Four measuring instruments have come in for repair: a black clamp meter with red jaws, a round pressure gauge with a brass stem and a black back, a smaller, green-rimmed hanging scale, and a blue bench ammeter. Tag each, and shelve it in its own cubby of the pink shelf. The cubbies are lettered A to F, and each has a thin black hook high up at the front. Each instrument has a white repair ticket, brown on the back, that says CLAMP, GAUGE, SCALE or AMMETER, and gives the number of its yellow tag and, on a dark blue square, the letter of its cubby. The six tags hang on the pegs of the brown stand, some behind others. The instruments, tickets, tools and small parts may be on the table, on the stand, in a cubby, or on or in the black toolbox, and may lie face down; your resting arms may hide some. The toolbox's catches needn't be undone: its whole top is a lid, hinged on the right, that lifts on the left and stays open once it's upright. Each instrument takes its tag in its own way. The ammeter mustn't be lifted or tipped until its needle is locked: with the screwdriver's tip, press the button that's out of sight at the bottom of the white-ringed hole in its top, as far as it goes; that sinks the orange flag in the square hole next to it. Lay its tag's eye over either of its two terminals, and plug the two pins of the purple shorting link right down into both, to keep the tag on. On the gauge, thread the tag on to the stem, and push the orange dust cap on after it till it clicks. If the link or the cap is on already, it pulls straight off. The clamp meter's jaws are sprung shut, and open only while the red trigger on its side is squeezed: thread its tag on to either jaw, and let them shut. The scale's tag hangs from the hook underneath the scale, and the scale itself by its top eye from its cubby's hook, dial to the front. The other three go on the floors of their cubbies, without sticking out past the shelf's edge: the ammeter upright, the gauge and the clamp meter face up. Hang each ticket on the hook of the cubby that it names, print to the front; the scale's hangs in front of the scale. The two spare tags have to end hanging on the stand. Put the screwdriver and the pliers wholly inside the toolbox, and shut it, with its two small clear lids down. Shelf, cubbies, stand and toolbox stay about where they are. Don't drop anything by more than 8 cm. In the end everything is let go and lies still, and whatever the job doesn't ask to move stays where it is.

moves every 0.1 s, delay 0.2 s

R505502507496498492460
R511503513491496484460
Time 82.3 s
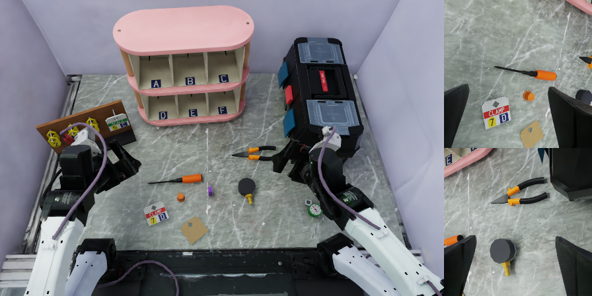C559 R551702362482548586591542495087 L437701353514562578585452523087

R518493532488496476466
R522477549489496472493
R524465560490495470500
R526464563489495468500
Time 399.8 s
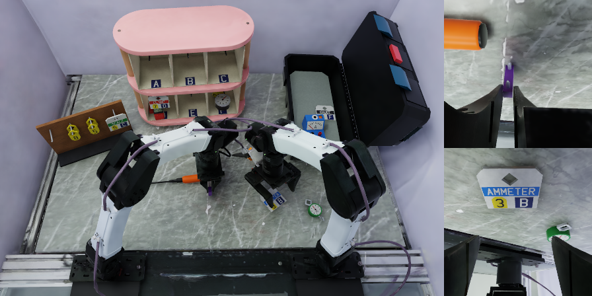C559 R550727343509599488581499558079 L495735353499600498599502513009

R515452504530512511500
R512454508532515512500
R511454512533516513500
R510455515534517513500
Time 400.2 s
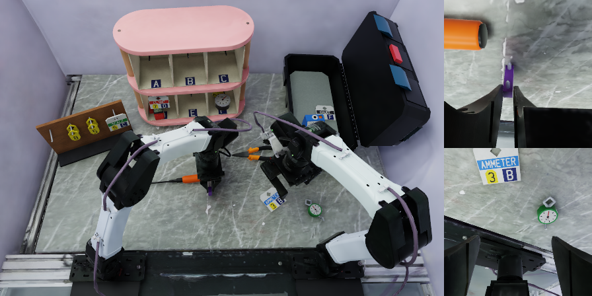C559 R554708343494598521587495549079 L495735353499600498599502513009

R509453519535518514500
R508451521536518514500
R507452518532515514500
R505452516529512513500
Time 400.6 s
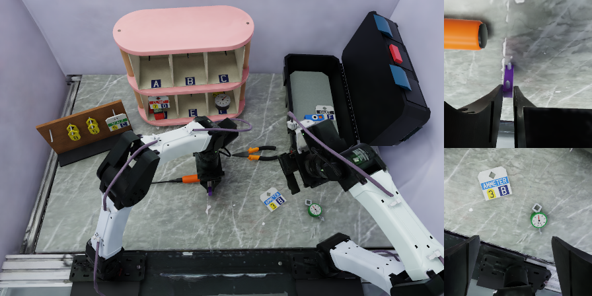C559 R558689343485580558594494533079 L495735353499600498599502513009

R501457516523509511500
R498458519520507509500
R495468521514505507500
R494476520511504505500
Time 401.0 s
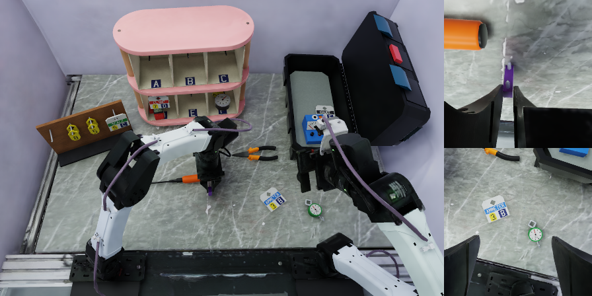C559 R561678343483565574597497524079 L495735353499600498599502513009

R494484518509503504500
R494487517507502503500
R494487517507502503500
R493488517507502503500
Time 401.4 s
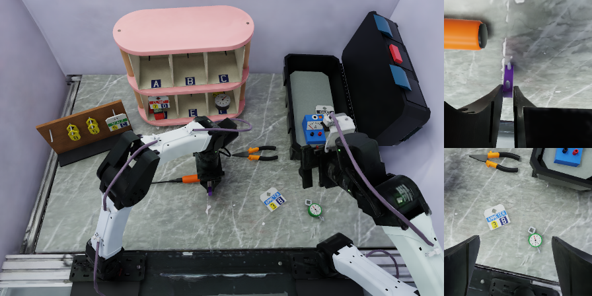C559 R561676344483563576597498523079 L495735353499600498599502513009

R494489516507502503500
R494491513505501502500
R496493509504501502500
R497496505
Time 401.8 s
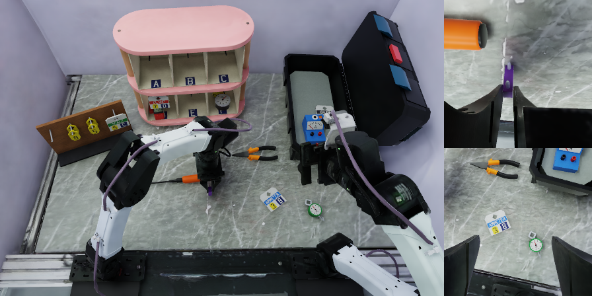C559 R560674346483560578598499522079 L495735353499600498599502513009

R499497502
hold
hold
hold
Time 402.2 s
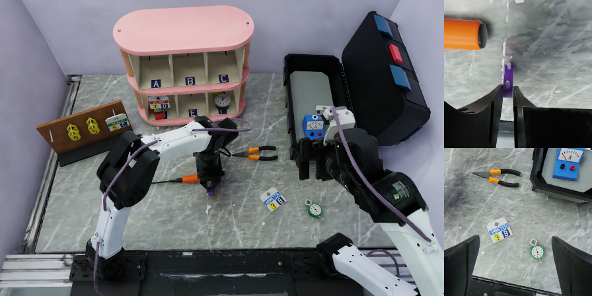C559 R559673348483558580598499521079 L495735353499600498599502513009

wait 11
L493488499501504504491
L486475499503509507491
L492468493508519510491
L499466486512527511491
L504469481515534513491
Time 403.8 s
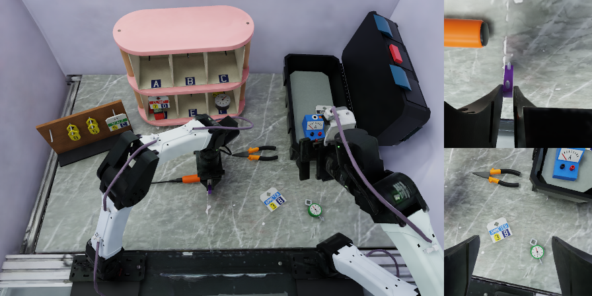C559 R559673348483558580598499521079 L495731354496600501600504507009

L506475481516536514491
L503481488516536516491
L502485494517535517491
L505487500518535517491
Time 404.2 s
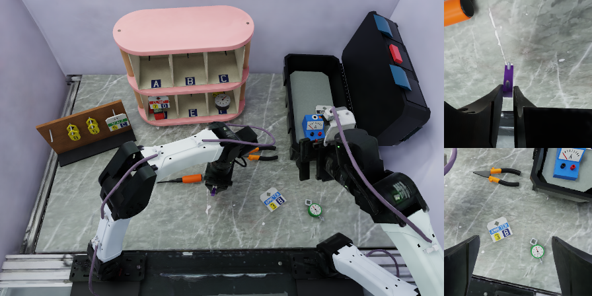C559 R559673348483558580598499521079 L500723345488597519593517469009

L508489503520535517491
L513492506520535517491
L517494508521534517491
L522498511522533517491
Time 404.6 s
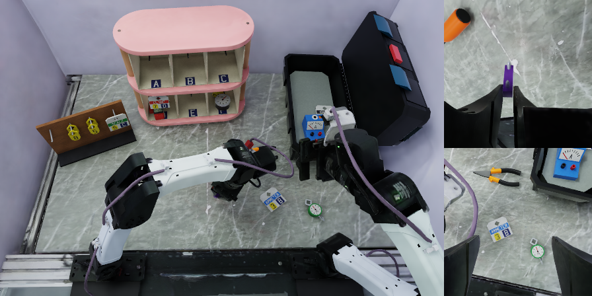C559 R559673348483558580598500521079 L503721342485592536576534445009

L525503513523533518491
L525508512523532520491
L524510512524531521491
L521512512523528521491
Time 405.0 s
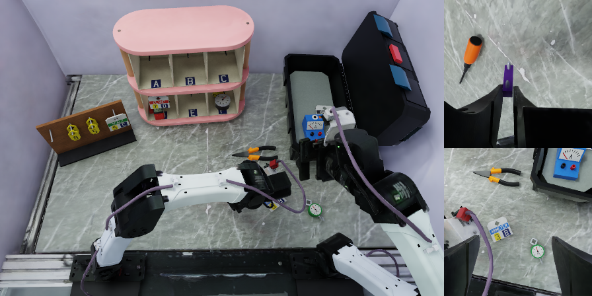C559 R559673348483558580598500521079 L511720342490580559544556430009

L517515512522525520491
L515524510518520517491
L515532508515517514491
L508535506511512511491
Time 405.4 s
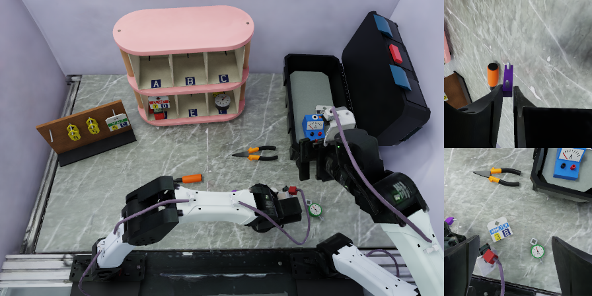C559 R559673348483558580598500521079 L516723342495570571518571432009

L500535505508508509491
L496527505506504507491
L495521506505501505491
L497515505505500503491
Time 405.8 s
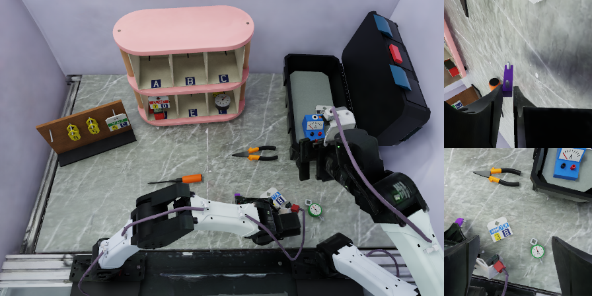C559 R559673348483558580598500521079 L518733342497566575503575434009

L495512504504499503491
L495509504504499502491
L494508503504499502491
L494508503504499503491
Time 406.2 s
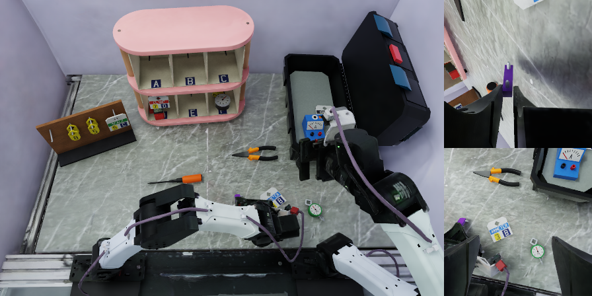C559 R559673348483558580598500521079 L519734343497565576502576435009

L494508503504499503491
L494508503503500503491
L495506502
L498502501
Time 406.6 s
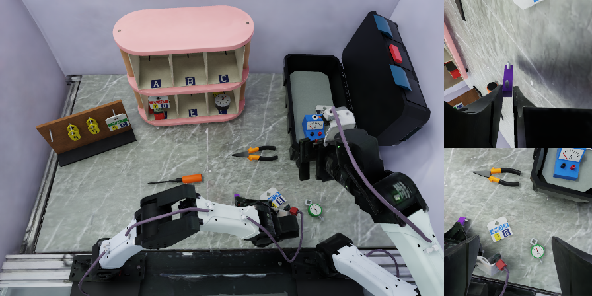C559 R559673348483558580598500521079 L517736343495563577501577437009

L501499501
L502499500
hold
hold
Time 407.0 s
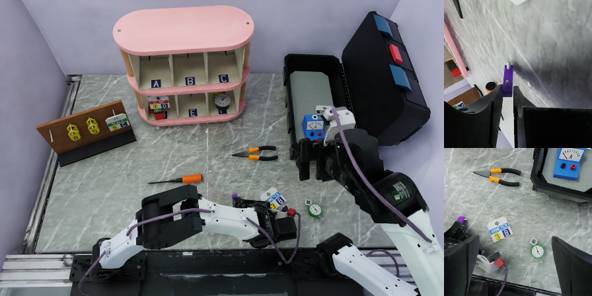C559 R559673348483558580598500521079 L517736344495562578501578438009

hold
L501499500500500500521
L501499500500500500521
L501499500500500500519
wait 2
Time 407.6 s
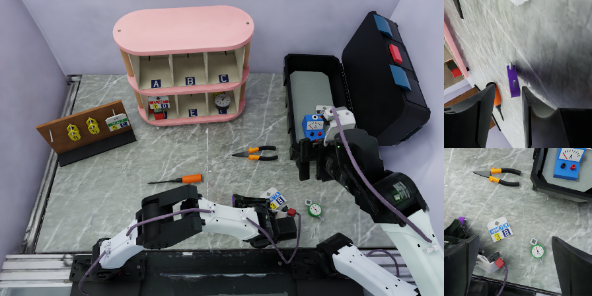C559 R559673348483558580598500521079 L517736344495562578501578438029

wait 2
L496497490500499502500
L491494481499498503500
L494488476497500503500
L498482474495502502500
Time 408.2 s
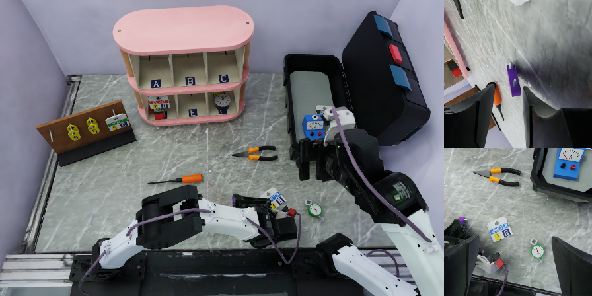C559 R559673348483558580598500521079 L517735341494562578498578437029

L498470486492502496500
L497459495489502489500
L481457510479503482514
L465459523471505479514
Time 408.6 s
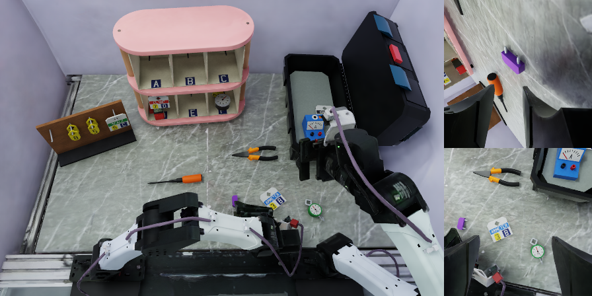C559 R559673348483558580598500521079 L518731336496564576495576435029

L449475531463506479511
L447490531459508479500
L453506522457512479500
L459516514456515477500
